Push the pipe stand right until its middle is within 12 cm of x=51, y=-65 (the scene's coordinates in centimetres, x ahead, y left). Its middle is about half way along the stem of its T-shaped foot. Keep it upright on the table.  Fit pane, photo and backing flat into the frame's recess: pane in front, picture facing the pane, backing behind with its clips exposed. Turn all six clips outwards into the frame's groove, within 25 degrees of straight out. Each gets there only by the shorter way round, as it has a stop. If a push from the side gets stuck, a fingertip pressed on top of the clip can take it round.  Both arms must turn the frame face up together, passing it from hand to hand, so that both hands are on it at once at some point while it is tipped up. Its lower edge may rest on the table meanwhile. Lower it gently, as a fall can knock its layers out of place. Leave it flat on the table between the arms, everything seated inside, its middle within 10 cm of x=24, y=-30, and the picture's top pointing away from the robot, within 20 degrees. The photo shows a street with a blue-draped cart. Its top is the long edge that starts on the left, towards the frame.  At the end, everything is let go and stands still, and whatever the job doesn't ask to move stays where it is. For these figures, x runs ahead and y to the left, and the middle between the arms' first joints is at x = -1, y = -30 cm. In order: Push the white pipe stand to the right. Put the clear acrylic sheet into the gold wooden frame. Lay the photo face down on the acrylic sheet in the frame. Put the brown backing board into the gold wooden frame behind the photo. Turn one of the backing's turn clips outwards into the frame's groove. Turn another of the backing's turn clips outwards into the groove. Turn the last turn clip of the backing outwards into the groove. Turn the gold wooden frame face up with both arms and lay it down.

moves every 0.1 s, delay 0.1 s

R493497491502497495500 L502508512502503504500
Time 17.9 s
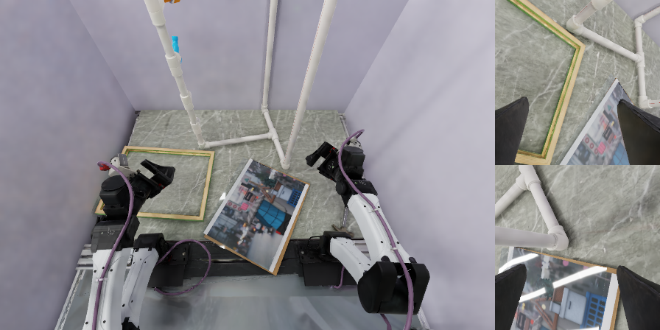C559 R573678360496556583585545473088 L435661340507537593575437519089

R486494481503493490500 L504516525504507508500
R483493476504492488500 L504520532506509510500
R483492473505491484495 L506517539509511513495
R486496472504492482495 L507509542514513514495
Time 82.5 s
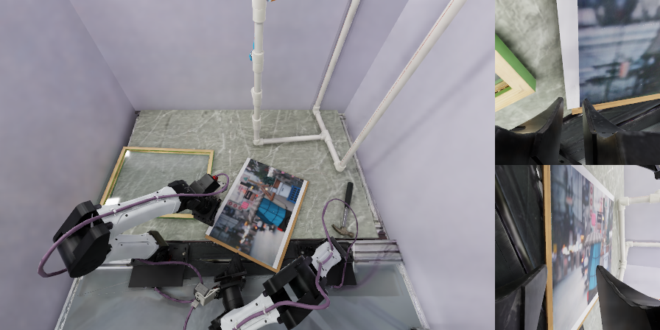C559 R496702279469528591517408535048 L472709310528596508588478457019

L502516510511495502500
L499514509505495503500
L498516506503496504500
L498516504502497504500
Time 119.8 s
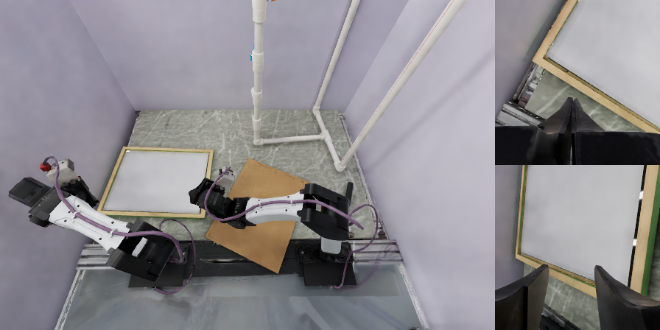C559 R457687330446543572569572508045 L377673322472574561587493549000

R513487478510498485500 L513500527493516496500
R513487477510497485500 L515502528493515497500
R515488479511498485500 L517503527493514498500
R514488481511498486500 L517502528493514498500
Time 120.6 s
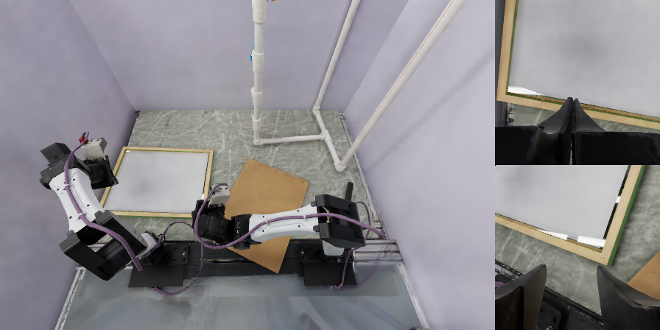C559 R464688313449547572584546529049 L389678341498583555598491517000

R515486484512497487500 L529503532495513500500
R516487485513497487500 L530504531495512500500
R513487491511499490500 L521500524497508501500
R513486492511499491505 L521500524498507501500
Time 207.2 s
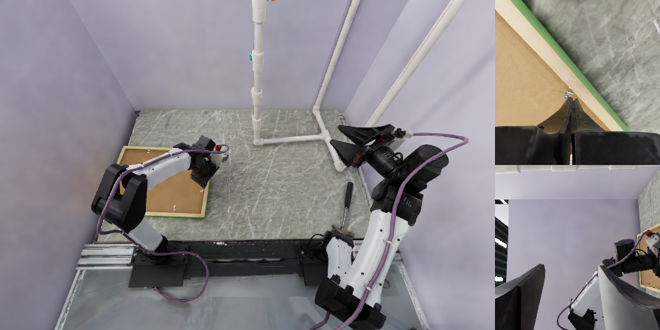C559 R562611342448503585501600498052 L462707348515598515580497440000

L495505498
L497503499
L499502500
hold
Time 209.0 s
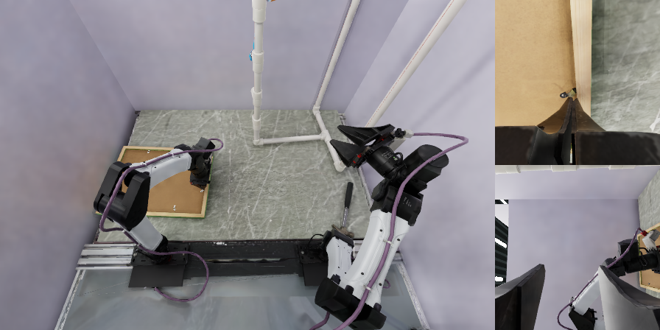C559 R562611342448503585501600498052 L460710348502598518600499496000

L493510498495483503500
L493510497495490504500
L493509497495493504500
L491514492493495505500
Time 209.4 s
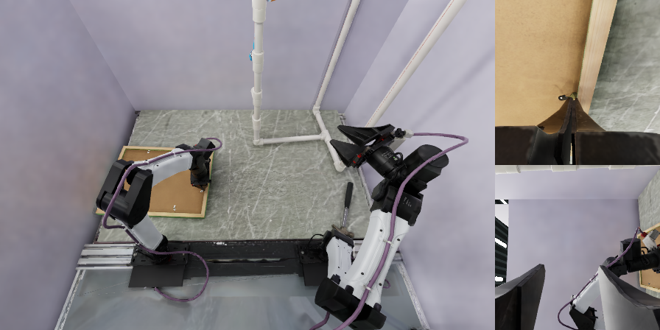C559 R562611342448503585501600498052 L460712348499599517599499510000

L489520487491495506500
L487525482490495507500
L485531478487495508500
L486530476486501507500
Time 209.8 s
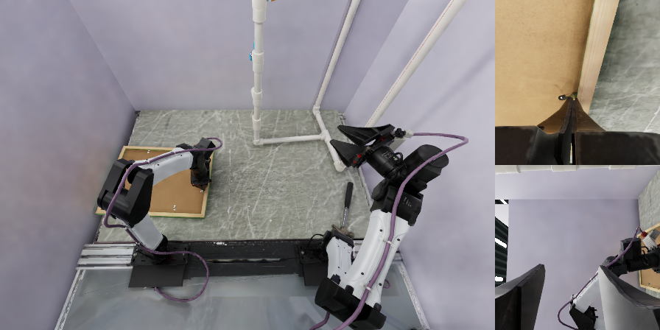C559 R562611342448503585501600498052 L460712348498599516599500511000

L487529474485507506500
L488526473485513505500
L488526471484518504500
L488526470484520504500
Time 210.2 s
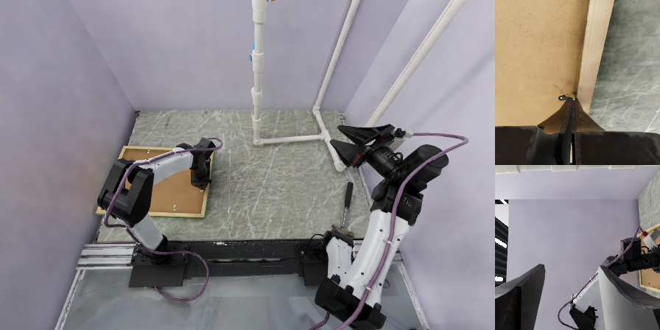C559 R562611342448503585501600498052 L460712348499599516600500506000

L488526470484521504500
L487526469484522504500
L487526469484522505500
L486527468484522505500
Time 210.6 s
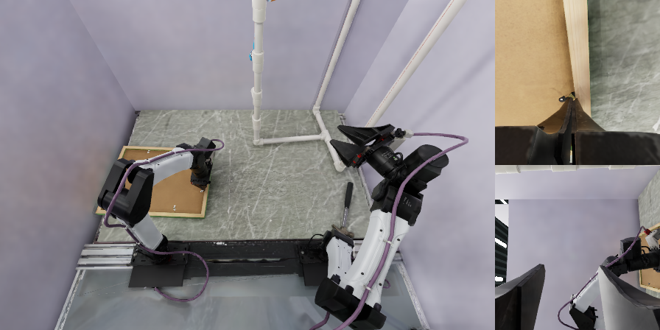C559 R562611342448503585501600498052 L461712348504599515599498488000

L486527468484523506500
L485527468484523506500
L484527468484523506500
L489516481492517505500
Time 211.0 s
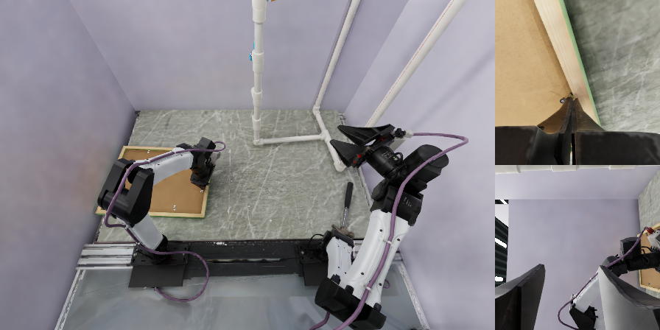C559 R562611342448503585501600498052 L461712348508599513595497470000

L495505496499512503500
L497495498502507502500
L502482504506504498500
L502482504506502498500
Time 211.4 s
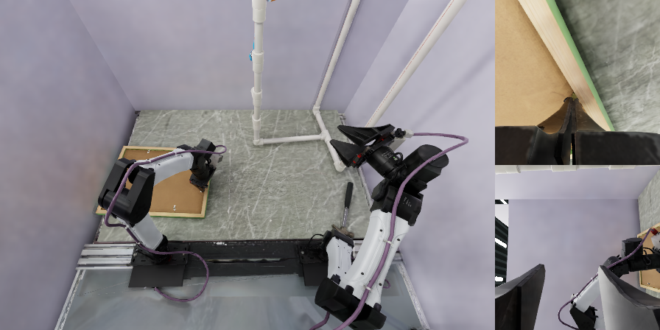C559 R562611342448503585501600498052 L460713347507599511591498460000

L502483504506502498500
L501488502504501499500
L500493500
L501494500
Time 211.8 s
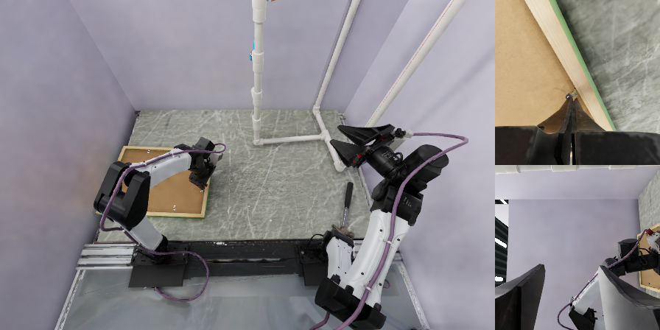C559 R562611342448503585501600498052 L460710348509598515591498459000

L501494500
L501494500
L501495499
L501497499
hold
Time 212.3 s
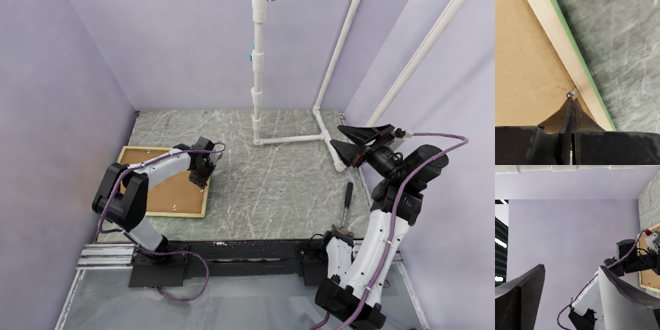C559 R562611342448503585501600498052 L460709348509598517591499458000

hold
L499501498
L499501499
hold
hold
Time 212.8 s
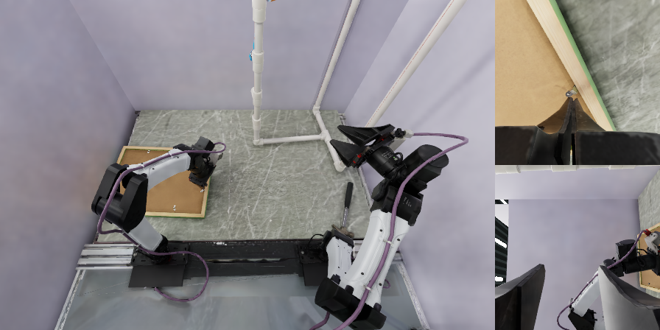C559 R562611342448503585501600498052 L460708348509598517591499458000

hold
hold
L500501500500508500514
L500501500501517500506
L500501500501524500507
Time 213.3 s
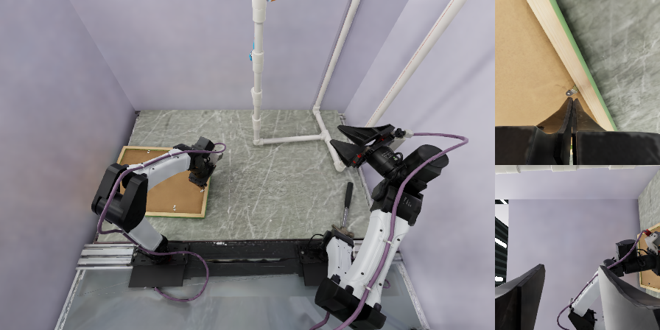C559 R562611342448503585501600498052 L460708348509598517590499455005

L501501500502528500500
L502501500502530500505
L503501500502531499500
L505500500502531498500
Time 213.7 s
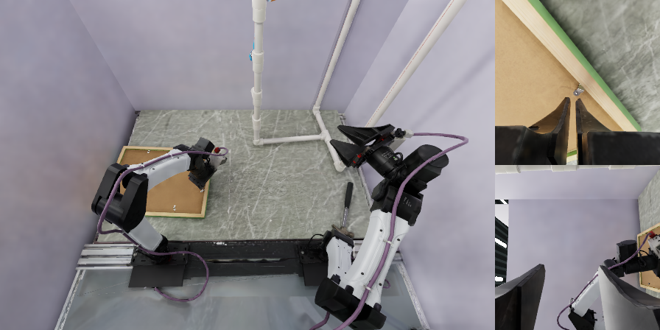C559 R562611342448503585501600498052 L459709348510598515576502436006

L506500500502531498500
L506499500503532498505
L506499500503532497505
L506499500503532497506
